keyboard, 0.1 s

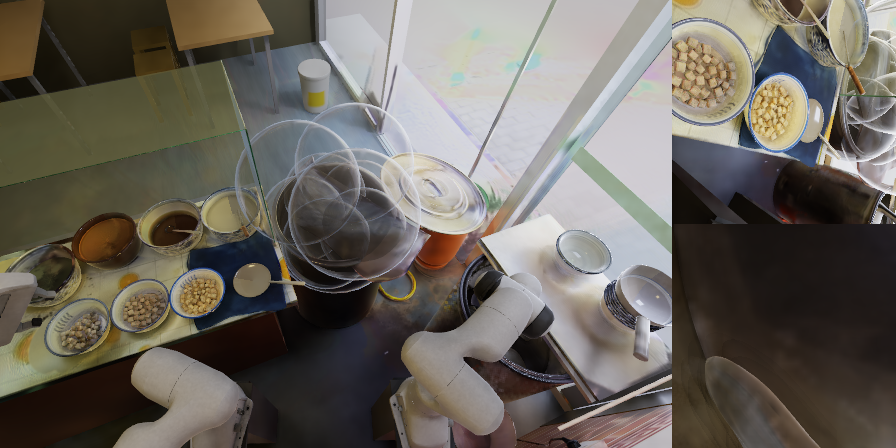R 599 1522 486, -54 84 -1, 72 45 -53, 43. L -685 806 300, 58 74 34, 57 -67 49, 76. Camera 1219, 1 83 56, 100 -1 0

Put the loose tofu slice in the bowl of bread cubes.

R> z2 L> z2
